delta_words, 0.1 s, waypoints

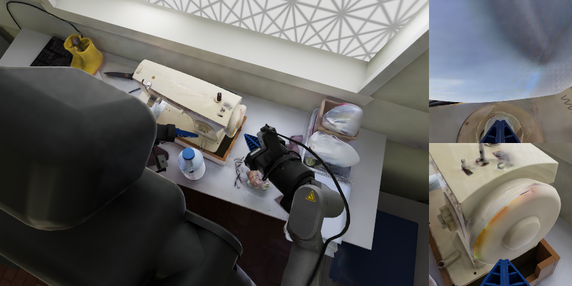R 99 704 239, -48 51 72, 83 0 56, 0. L -66 784 274, 93 38 3, -37 91 18, 0. Camera 962, 0 95 30, 100 0 0

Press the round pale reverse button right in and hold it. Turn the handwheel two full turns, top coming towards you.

R left 14 down 7 away 15 tipaway 0 L right 12 down 3 away 6 tipaway 0
